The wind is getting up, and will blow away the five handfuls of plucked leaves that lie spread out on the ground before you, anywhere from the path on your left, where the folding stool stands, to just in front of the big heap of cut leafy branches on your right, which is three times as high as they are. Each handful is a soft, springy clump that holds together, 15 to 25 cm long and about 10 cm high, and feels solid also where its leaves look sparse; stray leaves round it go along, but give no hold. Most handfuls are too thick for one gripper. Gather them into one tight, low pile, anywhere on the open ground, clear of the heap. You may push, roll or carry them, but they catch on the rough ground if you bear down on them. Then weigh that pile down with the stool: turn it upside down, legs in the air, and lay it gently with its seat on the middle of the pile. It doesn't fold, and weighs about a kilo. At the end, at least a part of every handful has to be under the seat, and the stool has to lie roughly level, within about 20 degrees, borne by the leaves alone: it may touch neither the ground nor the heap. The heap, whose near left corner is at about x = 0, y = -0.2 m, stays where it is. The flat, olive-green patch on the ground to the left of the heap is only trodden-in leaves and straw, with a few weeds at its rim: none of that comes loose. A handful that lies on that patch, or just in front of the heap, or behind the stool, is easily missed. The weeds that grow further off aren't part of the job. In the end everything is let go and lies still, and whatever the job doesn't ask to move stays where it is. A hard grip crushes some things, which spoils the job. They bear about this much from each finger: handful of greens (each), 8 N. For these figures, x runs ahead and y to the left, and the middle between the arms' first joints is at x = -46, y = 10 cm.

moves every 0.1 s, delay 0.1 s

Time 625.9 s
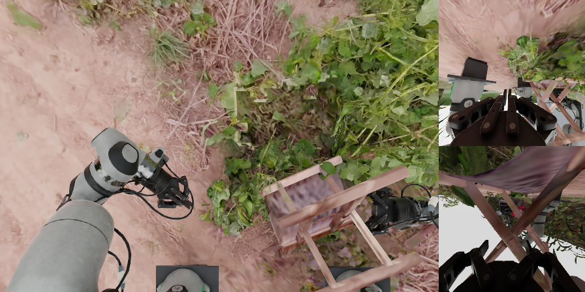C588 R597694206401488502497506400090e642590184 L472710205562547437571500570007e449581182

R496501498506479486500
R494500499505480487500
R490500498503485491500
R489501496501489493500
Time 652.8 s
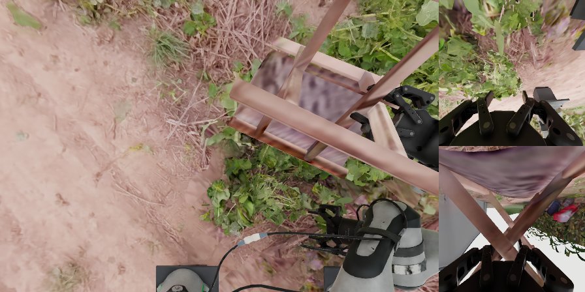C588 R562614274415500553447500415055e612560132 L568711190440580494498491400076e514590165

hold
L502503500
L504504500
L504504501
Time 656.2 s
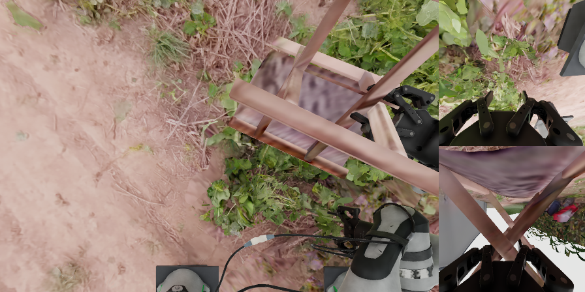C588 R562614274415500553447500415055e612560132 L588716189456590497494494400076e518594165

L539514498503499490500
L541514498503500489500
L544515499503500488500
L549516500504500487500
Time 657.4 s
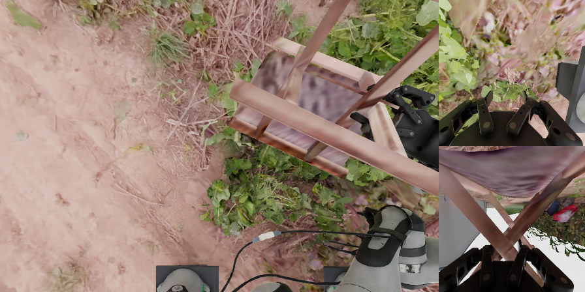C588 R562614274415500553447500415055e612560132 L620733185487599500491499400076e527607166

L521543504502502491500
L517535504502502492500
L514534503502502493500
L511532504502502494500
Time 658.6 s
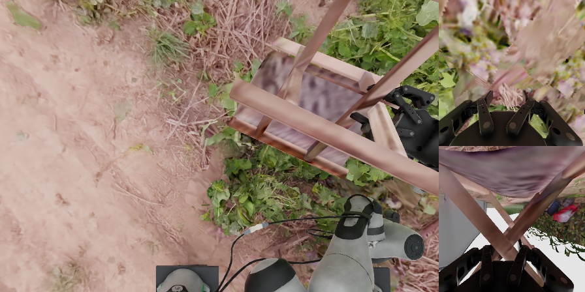C588 R562614274415500553447500415055e612560132 L624762185497600498489498401076e532625169

L485498505501502497500
L480497504501502497500
L478494504501502498500
L478491503
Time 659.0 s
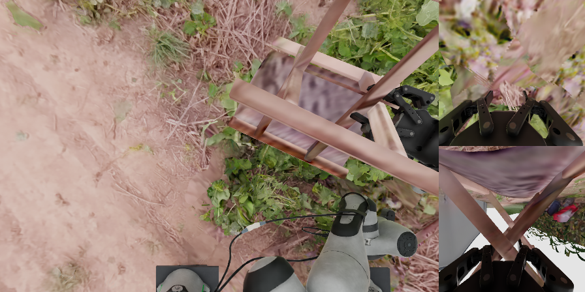C588 R562614274415500553447500415055e612560132 L621765186498600499489498401076e531625170

L479489502
L484488501
L485489501
L484490501
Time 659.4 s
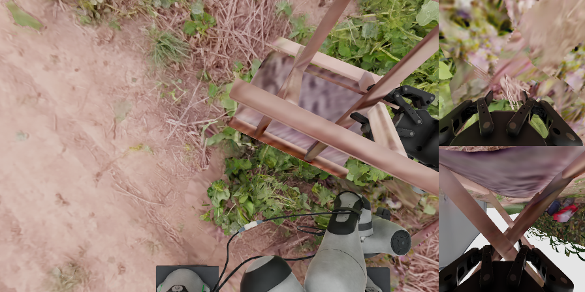C588 R562614274415500553447500415055e612560132 L618765187498600499488498401076e530623171

L483491501
L481492500
L482492500
L484493499
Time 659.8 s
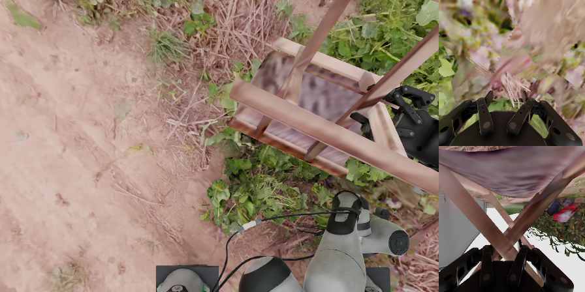C588 R562614274415500553447500415055e612560132 L616764188498600499488499401076e529621171

L485494498
L486495498
L488495498
L489495498
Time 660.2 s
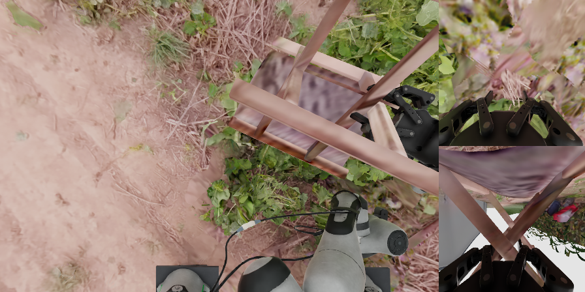C588 R562614274415500553447500415055e612560132 L615764188498600499488499401076e528620172

L490494498
L491495497
L493497495
L497500495
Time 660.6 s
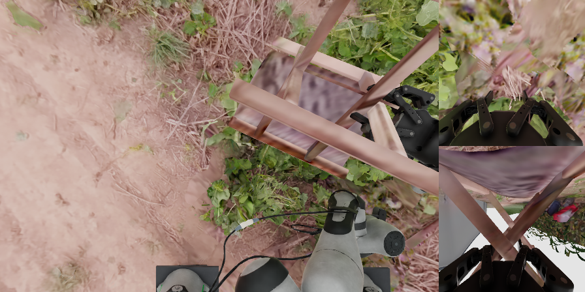C588 R562614274415500553447500415055e612560132 L613762189499600500487500401076e527618172

L500502495
L502503497
L502503499
L503503500
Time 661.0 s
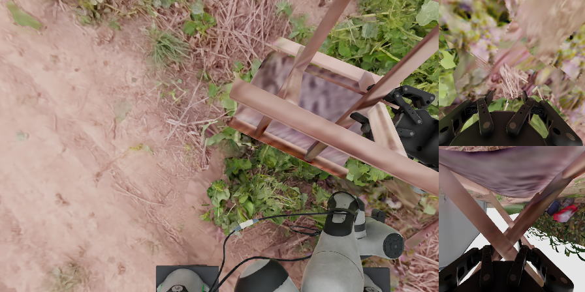C588 R562614274415500553447500415055e612560132 L612762187499600500487500401076e527616172

L502503501
L502503501
L502503501
L502503501
L502503501
L503503501
L503502501
L503502501
L503501500
L502501500
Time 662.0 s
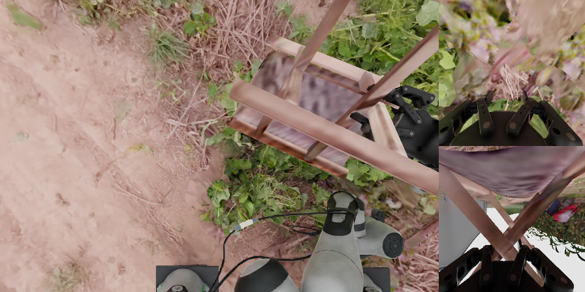C588 R562614274415500553447500415055e612560132 L612762188499600500487500401076e527617172

hold
hold
hold
hold
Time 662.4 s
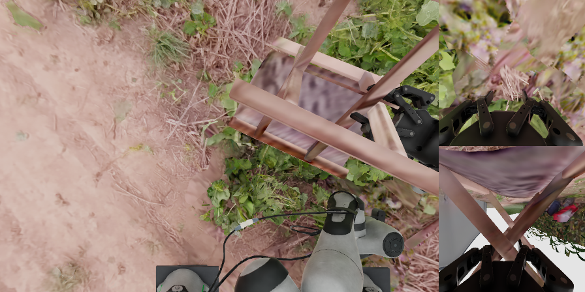C588 R562614274415500553447500415055e612560132 L613763188499600500487500401076e527617173

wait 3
L495499501
L490499502
L490499501
L487499501
L485498501
L484497500500501499500
L483496500
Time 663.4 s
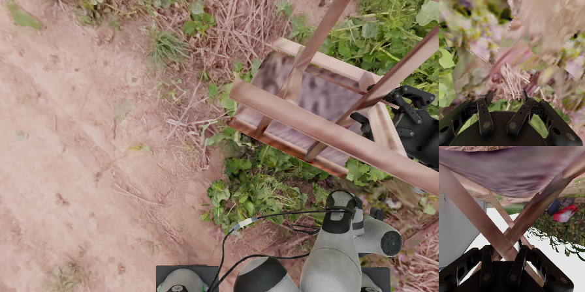C588 R562614274415500553447500415055e612560132 L611763188499600500487500401076e527617173

L481495501
L480493501
L483491501
L485490501
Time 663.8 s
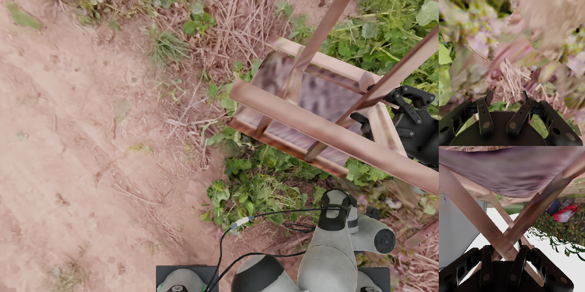C588 R562614274415500553447500415055e612560132 L609765189500600499487499401076e526617174

L488490500
L489491500
L490491500
L490492500
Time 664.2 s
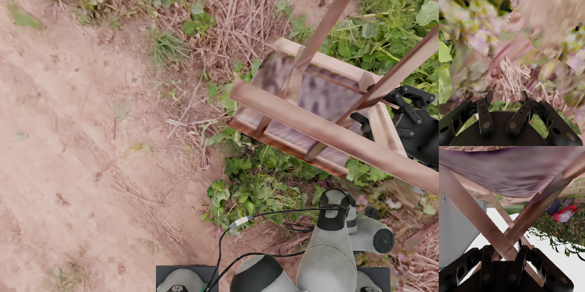C588 R562614274415500553447500415055e612560132 L608764189500600499487499401076e525616174

L490492500
L492494501
L495496501
L498499500
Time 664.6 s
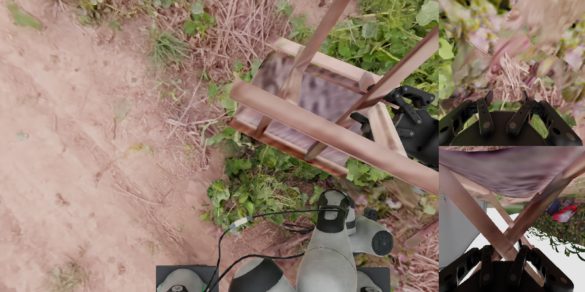C588 R562614274415500553447500415055e612560132 L606762189500600500486500401076e524614174

hold
L502503499
L503503500
L504502500
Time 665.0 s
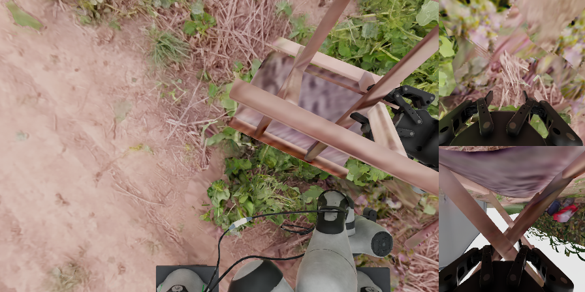C588 R562614274415500553447500415055e612560132 L605761189500600500486500401076e524612174

L504502500
L504502500
L503502500
L503502500
L503502500
L499501501
L494500501
L489498502500501499500
L484497502
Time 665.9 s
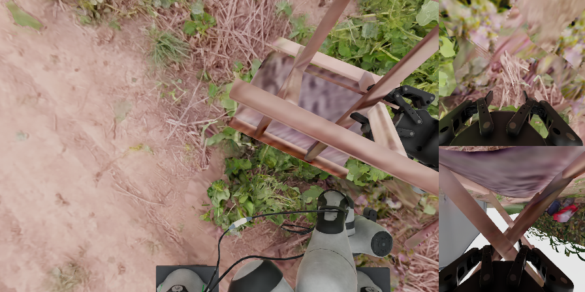C588 R562614274415500553447500415055e612560132 L605761189500600500486500401076e524612174

L485496501
L482493501499502501500
L482490502
L481489502500503501500
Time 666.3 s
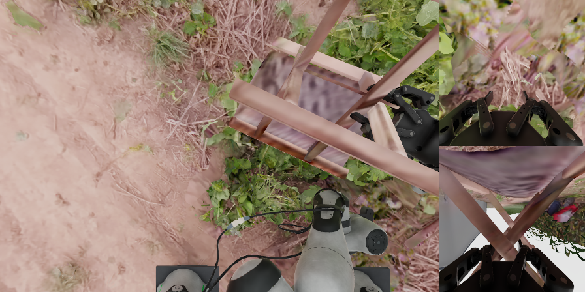C588 R562614274415500553447500415055e612560132 L603763190501600500486500401076e523612174

L481488501
L480487500
L480487500
L481488500
